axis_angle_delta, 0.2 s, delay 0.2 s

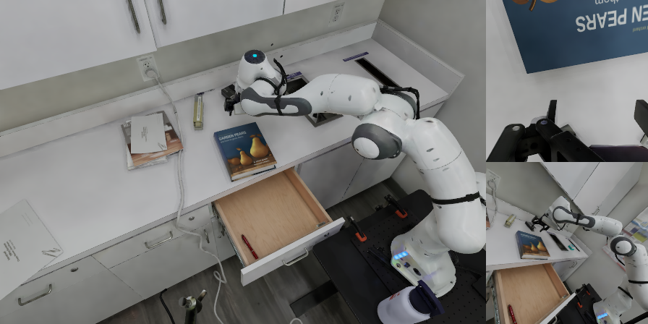R 783 293 93, 27 3 -96, 29 95 11, 79. Camera -33 714 983, 52 -28 -80, -47 -88 0

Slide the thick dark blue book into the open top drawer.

position: 1.7 2.4 -0.7; rotation: -0.46 -0.62 0.64 12.2; gripper: 7.9
